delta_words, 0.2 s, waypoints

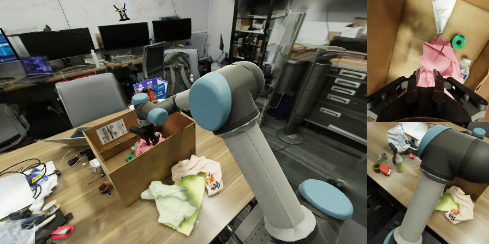R -216 633 668, 0 100 0, -88 0 47, 34. Camera 765, -3 59 81, 100 5 0

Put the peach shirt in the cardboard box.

R up 7 open 1
